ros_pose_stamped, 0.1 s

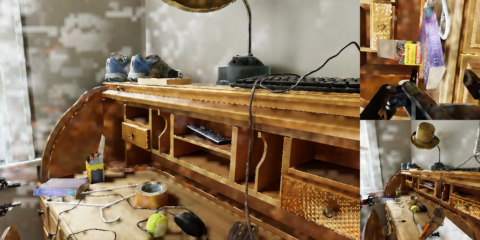R 535 292 26, 93 -38 -5, -7 -4 -100, 62. Camera 236 -655 453, 78 59 -18, 61 -80 1
pose: {position: {x: 0.5349, y: 0.2923, z: 0.0259}, orientation: {x: -0.424, y: 0.587, z: -0.585, w: 0.366}}
gripper: {position: 0.0615}

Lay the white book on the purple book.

pose: {position: {x: 0.5357, y: 0.2559, z: 0.0748}, orientation: {x: -0.384, y: 0.660, z: -0.572, w: 0.300}}
gripper: {position: 0.0617}
